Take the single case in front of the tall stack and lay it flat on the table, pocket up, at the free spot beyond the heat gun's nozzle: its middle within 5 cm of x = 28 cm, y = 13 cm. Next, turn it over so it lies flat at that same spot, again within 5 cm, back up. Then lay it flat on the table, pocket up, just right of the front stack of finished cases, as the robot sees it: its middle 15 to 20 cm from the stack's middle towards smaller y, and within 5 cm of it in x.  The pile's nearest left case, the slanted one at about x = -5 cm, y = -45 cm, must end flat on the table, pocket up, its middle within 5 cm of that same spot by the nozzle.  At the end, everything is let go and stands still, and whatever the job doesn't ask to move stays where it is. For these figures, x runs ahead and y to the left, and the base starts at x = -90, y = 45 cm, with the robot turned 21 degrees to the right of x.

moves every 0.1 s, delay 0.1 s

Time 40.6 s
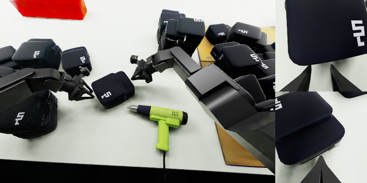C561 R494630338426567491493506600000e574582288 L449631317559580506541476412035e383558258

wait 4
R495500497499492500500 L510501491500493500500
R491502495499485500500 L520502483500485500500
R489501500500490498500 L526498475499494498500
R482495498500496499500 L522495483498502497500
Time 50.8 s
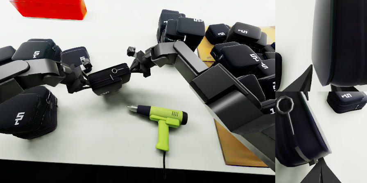C561 R491616340424564503497492600000e579583286 L450618324541585534545514412030e379551256

R491492489512496507500 L521486490522505505500
R492494489512497507500 L520489491523504505500
R492497489513497507500 L519492490523504506500
R492500487512497507500 L519499488521504506500
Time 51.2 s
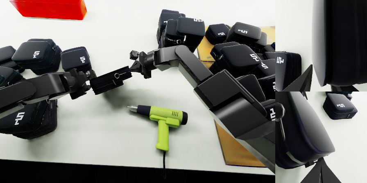C561 R491615341418556514498474597000e582586282 L450616325529573562537551423030e378554250

R492505486512496505500 L519504487521504506500
R493509486511496504500 L519511487519503505500
R495511487510497504500 L521516488516503504500
R494511487510497504500 L517518492515502504500
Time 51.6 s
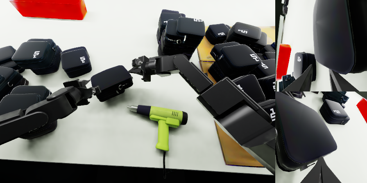C561 R491617341414546522501457591000e585588278 L451616323521551583525580445030e380560246

R492513484509496504500 L511519495515500505500
R491513484507495503500 L510520495512500504500
R495514487505497502500 L508523495509500504500
R497517488502498500500 L506526493503500503500
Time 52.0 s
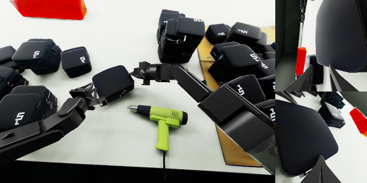C561 R491620340411537527503445584000e587590275 L453618322519529594517593468030e384569244

R497522485 L506533490496499500500
R497524485498497498500 L505532489494500500500
R498525485497497498500 L505534488493500501500
R502524486496498497500 L499533485493500502500
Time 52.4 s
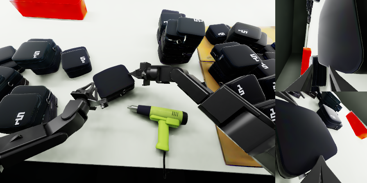C561 R491621341410533528504442581000e588590275 L453619323519522596517595474028e386572244

R508523489496498496500 L494532483492500502500
R512523491491498494500 L489532481483500498500
R516523494487498491500 L485531479474500495500
R509515497486499492500 L490503491475500491500
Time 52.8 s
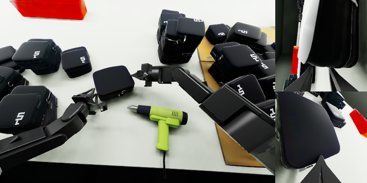C561 R494625339411538524500448585000e588589275 L451629318520539590520589458029e385571243

R502503501486500493500 L501487501473501485500
R496496504485500494500 L510475513475501482500
R493494505484500494500 L505477515473500483500
R489494504484500494500 L502482514471500484500
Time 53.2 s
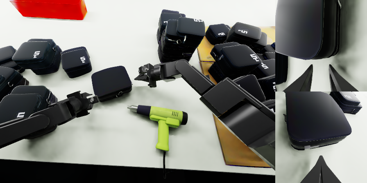C561 R498629338417555513495470595000e587586279 L449632314531572562535552422030e379560246

R490495503484500494500 L497485516471499485500
R492497502484500495500 L490491519473497487505
R492498503485501495500 L490495520474497488505
R492499503487501495500 L496498518477497489500
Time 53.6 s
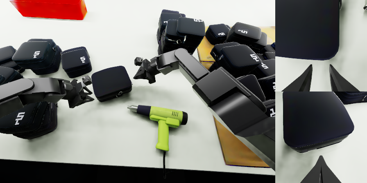C561 R497628339424565499493493600000e580584285 L449629314550584523540501409033e379553253

R491499501489500497500 L503500518481498490500
R492499500493500499500 L506503508489499494500
R493499500 L503503509
R493498498 L508498503
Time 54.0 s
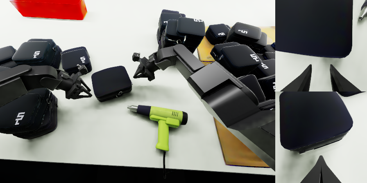C561 R497628340427568492495506600000e576581289 L447629317558582506543477413034e382553260

R492497498 L509498502
R492497498 L509498502
R493498498 L509498502
R496498499 L508498502
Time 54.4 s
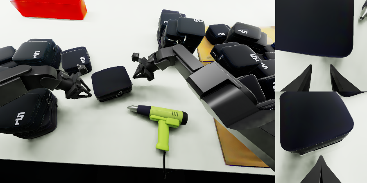C561 R496628340427568491494507600000e575581289 L447629317557582506543477413034e382553260

L506498502
L502498502
L502499501
hold
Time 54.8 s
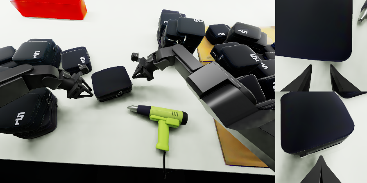C561 R495628340427567491494507600000e575581289 L448628318558581506542477412034e382554260

hold
hold
hold
R495500507501504500500 L491500513500504500500
R490500514501508500500 L483500527500509500500
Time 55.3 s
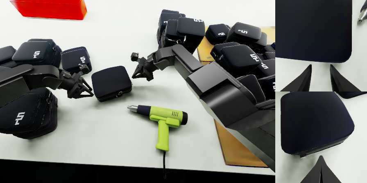C561 R495628340427567492495507600000e574582289 L449628318559581504539476411034e383554261

R487500506500505500500 L489500532
R487502496 L500502520501497501500
R490503494 L508503502
R489503492 L513501501
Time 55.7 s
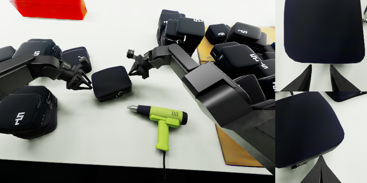C561 R490627343426568497501506600000e571582289 L447627327559581503535477409034e387554268

R491503492 L511502499
R491501493 L509502498
R491501492 L509501498
R490501491 L510501498
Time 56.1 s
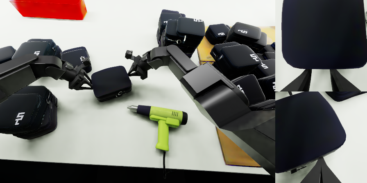C561 R489627343427568498502506600000e570583289 L448628328558582503536478409034e387555269

R490498491 L511498498
R490496491 L511494498
R490488491504498503500 L512486497506501501500
R490480490508497505500 L513478497512501503500
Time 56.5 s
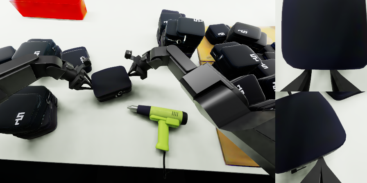C561 R489627343428569499504506600000e571583288 L448629328556583504538478410034e387555268

R490475487513495507500 L515470491517503502500
R493475488515496507500 L517466492521503502500
R494480487516496507500 L520470488523504503500
R494484486518495508500 L521473487525504504500
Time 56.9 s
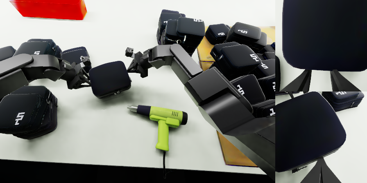C561 R489619343423563509503490599000e575586284 L447622329545586525541506409034e382552261

R495487485518495508500 L521477484525504505500
R495490482518494507500 L521478483525504506500
R495494481519494506500 L520482482525504506500
R496495481519495506500 L520485482525505506500
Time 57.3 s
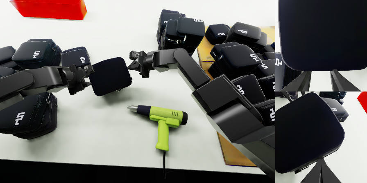C561 R490614343417550523504464593000e581589278 L448617328531576557537545419034e378553253

R495499480518494506500 L519490481524504506500
R494501479517494507500 L518495481523503507500
R495506480516494506500 L518503480520503507500
R498509481516495505500 L520508481519503505500
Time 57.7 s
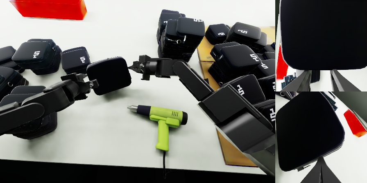C561 R490612342411533532507441580000e587591273 L449612326520552583525579444034e379558247

R497511482514495505500 L519512483517502505500
R494512481512494505500 L512518486515501506500
R493515482509495504500 L510517489513501505500
R493518482507496503500 L510518490510501504500
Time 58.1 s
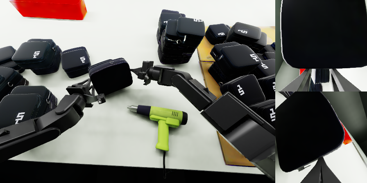C561 R492613341409518537512425565000e589593269 L452614323516528595514594470034e383567244

R495519478503496501500 L511516487505501502500
R496518475499496499500 L511515484
R498514474499496499500 L513509483
R499511474500496499500 L513509482499502498500
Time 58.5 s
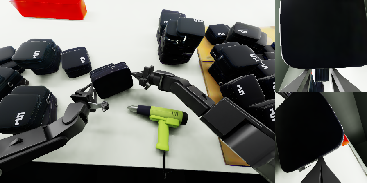C561 R493618339408514537514423562000e590595266 L453618320514521597511597478034e386573243

R496507477500496499500 L510509485498502499500
R494504482500496499500 L507508489497502499500
R493503485500496499500 L507504493
R493503485500496499500 L506503493
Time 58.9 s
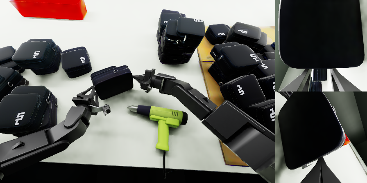C561 R494619337408514537513423562000e591595264 L454620318515521597511597478034e386574242

R493503485501496499500 L506503493
R493502485501496499500 L506503493
R493502486500496500500 L506503494
R493502488499497500500 L505502495
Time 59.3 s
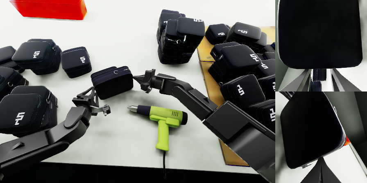C561 R495620336408515537512422561000e592595264 L454620318515521597511597477035e386574241

R493502489 L505502495
R493502489 L505502495
R493502490 L505502495
R493502490 L505502495
R493502490 L505502496
R492502489 L506502495
R493502490 L506502495
R493502490 L505502496
R493502490 L505502496
R493502490 L505502496
R498501492 L500501493
R503500495 L495500490
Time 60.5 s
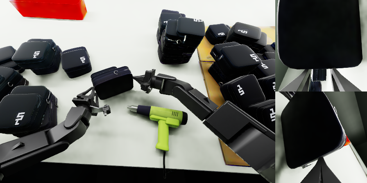C561 R495620336408515536511422561000e592595264 L454620317515521597511597477035e386574241

R509500498 L488499489
R515500503 L482499488
R530483502501503485514 L480493494489503493512
R546467500501507469509 L482487500479505484512
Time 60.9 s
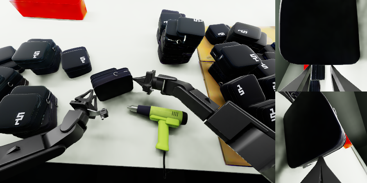C561 R496621333408520533506424565001e595593264 L453622314519526595516595471037e384571240

R549438497507505469514 L485470506481507483519
R541429499509505473506 L489463513482506482513
R542441491507510479513 L488464513482505482518
R547455486507514482510 L485464515483505482512
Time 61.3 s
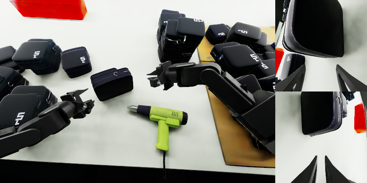C561 R514607329431560541478429566016e609584265 L450620312540551576536568436060e376555241

R557472477506520487515 L483467516483505484518
R558481471506524492510 L482470518484504485513
R561489463505526495515 L481476519485502487516
R561489463507527497511 L481480519485501489511
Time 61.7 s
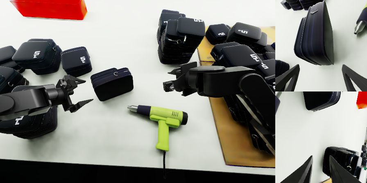C561 R536599319459568561485429568034e617585251 L452610312564556552542530414082e372543243

R562490462506527496515 L484480518485500488515
R562491462506527495510 L486480519486500488511
R561489464507528495515 L488487517494499494506
R561491462506528495511 L490495517501497500500
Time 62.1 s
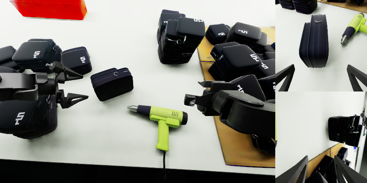C561 R559597304491564577509424564052e625583223 L450605313577553534541499409099e372540245

R555494464507528497515 L495496508
R552497466509528498510 L496495507
R544504467510529501514 L496495507
R537510467511530504510 L496494507
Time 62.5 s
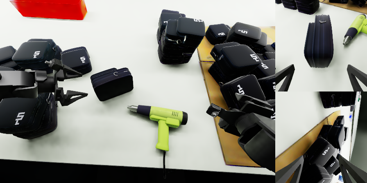C561 R581595290526553581529416546070e622580195 L449605315577553534542499409099e372541246

R531515471513531506514 L496495507
R531523472514532506509 L497496505
R530530473513532507513e439515463 L498498502
R530533471512532506510e441513474 L499499501
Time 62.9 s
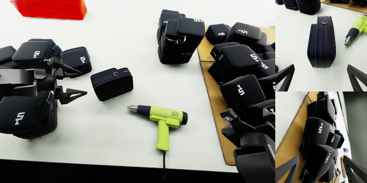C561 R592597279555537575550414506086e601585173 L449604316577553536542500409099e372540246

R526530476510527503511
R524532478506524504507
R522528484503518501500
R521526490501514499500
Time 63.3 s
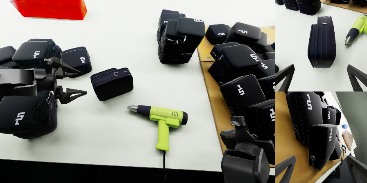C561 R600606270575532557554420474098e581590167 L449604316577553536542500409099e372540246

R519524494499511498500
R518524494498511498500
R513516496498507498500
R508509498498503499500
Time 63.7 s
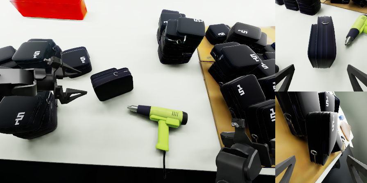C561 R605614268582531548550420466099e576593168 L449604316577553536542500409099e372540246

R507503498
R507503498
R508502498
R507503498
R506502499
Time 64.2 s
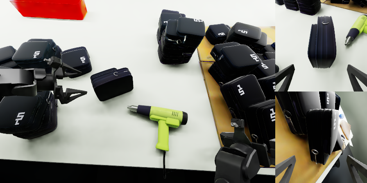C561 R605615267583531546549420466099e575594169 L449604316577553536542500409099e372540246

R503501500
R502499501
hold
hold
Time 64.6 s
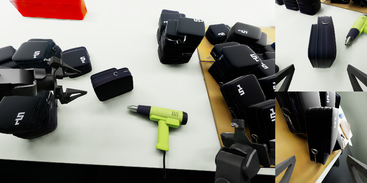C561 R606615267583531546548419466099e575594169 L449604316577553536542500409099e372541246

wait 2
L510506504
L520513508500501500500
L528515507500503499500
L526514505500503499500
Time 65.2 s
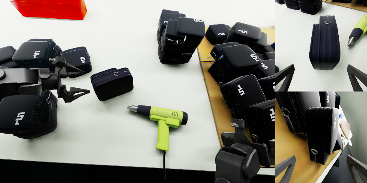C561 R606615267584531545548419466099e575594169 L452606319576553537543501410099e374543248

L517512503
L514513502
L516513501
L517513501
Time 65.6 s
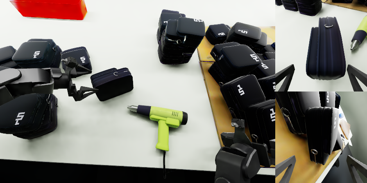C561 R606615267584531545548419466099e575594169 L457609322577553537542502409099e377549252

L512509499499502500460
L507506496499501500460
L504505496499501500460
L504505494499502500475
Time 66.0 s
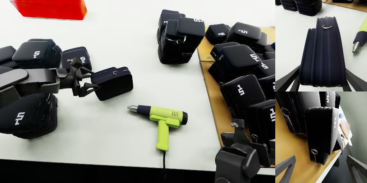C561 R606615267584531545548419466099e575594169 L460611323577553537543501410067e378551254

L504505495499501500476
L504505495499501500477
L504504494
L504504495
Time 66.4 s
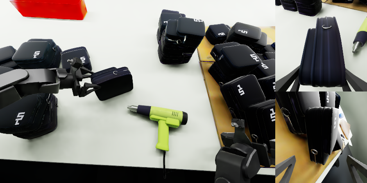C561 R606615267584531545548419466099e575594169 L460611323577552537542502409066e378551254

L504504496
L503493496
L503482497
L501474498
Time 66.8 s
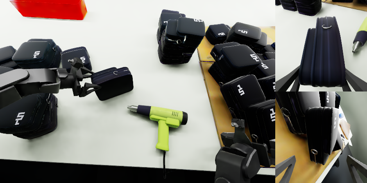C561 R606615267584531545548419466099e575594169 L461611323576554536542501409066e378551254

L499467500
L495471504
L494481504
L495487504
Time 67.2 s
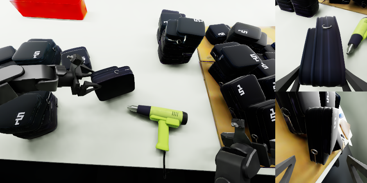C561 R606615267584531545548419466099e575594169 L462606321577555534540500409066e377549254

L495487504
L495487504
L495487504
L496488505
L498492504
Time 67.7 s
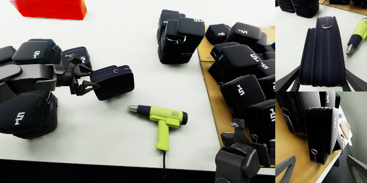C561 R606615267584531545548419466099e575594169 L461604321577554534541500409066e377548253

L499495502
L499497501
L499498501
hold
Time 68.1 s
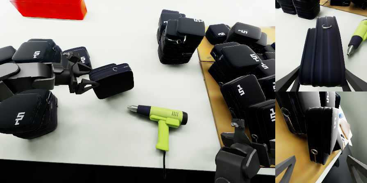C561 R606615267584531545548419466099e575594169 L461603322577554535541501409066e376547252

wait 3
L498503492504492512490
L496507484508483523490
L505506463508485525490
L515511455505487523490
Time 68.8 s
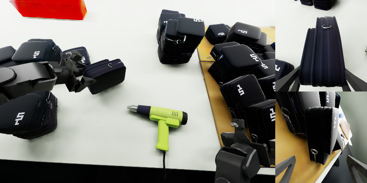C561 R606615267584531545548419466099e575594169 L455603324551565557558523422065e375547250

L518509459506487521490
L519512462506487521490
L523517461504486520490
L518519463503485521490
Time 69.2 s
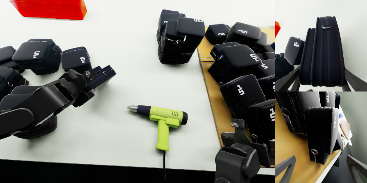C561 R606615267584531545548419466099e575594169 L452603314504566575560559446065e380558249

L516520465503484521490
L511520468505483522490
L509523471505483523490
L494525465505472523490e592588380
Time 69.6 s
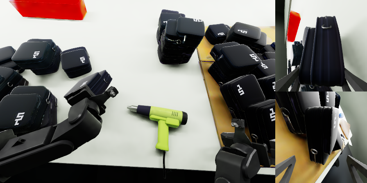C561 R606615267584531545548419466099e575594169 L456603304467547582542585469065e396583243

L495529465502472520490e585553412
L499523473504479522490
L496526480502484517490
L497534481498489511490e533507470
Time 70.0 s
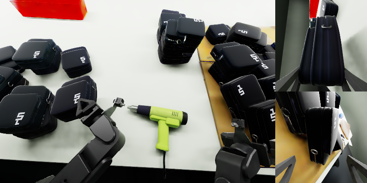C561 R606615267584531545548419466099e575594169 L453608294429520568519598492065e424605211

L494537482495494506490e524502469
L493540485493496499490
L494533489492498496507
L499530492491500494500e519500478
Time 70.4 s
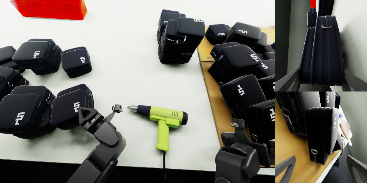C561 R606615267584531545548419466099e575594169 L449618290423517562515598491065e431606203

L501521492493500495514e526501474
L504523486491496493506
L507521489492499494508
L504515493494500496505e523500483
